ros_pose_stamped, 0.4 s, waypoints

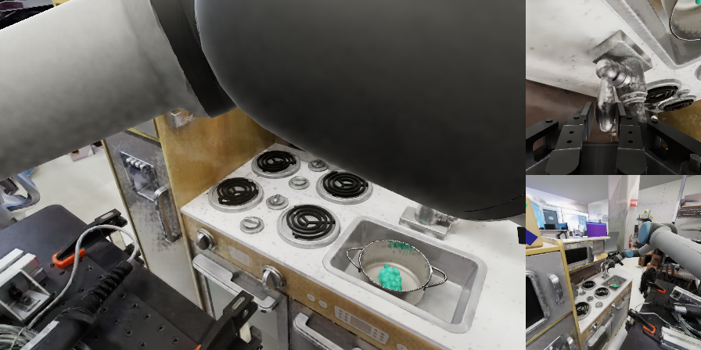R 834 -240 95, 38 70 -61, -79 58 18, 24. Camera 200 -308 507, 62 56 -55, 65 -76 -5
pose: {position: {x: 0.8336, y: -0.2403, z: 0.0953}, orientation: {x: -0.369, y: 0.816, z: 0.268, w: 0.354}}
gripper: {position: 0.0235}

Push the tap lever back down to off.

pose: {position: {x: 0.8545, y: -0.2363, z: 0.0800}, orientation: {x: -0.213, y: 0.869, z: 0.330, w: 0.300}}
gripper: {position: 0.0230}
